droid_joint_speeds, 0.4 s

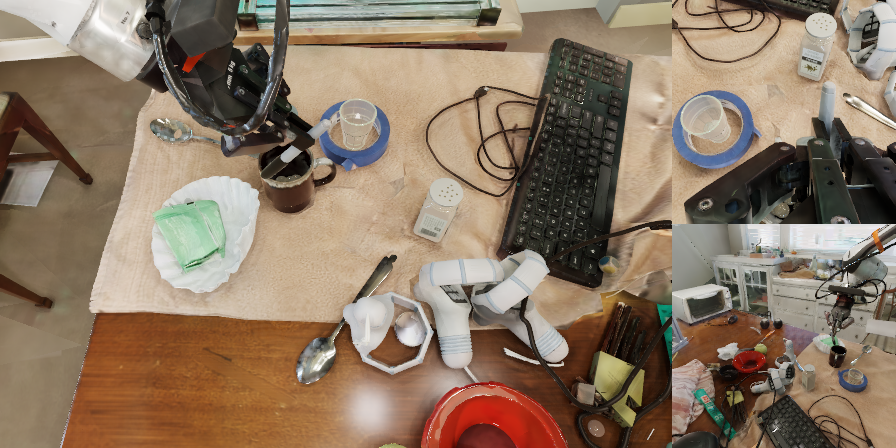R joints -57 20 32 -118 31 114 51, 517 -94 185, 2 68 -73, 100 -5 -1, 9. Camera 816 -60 556, -46 0 -89, 1 100 0

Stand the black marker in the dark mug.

[-0.04, 0.15, -0.05, -0.08, 0.02, 0.07, -0.19, 1.00]
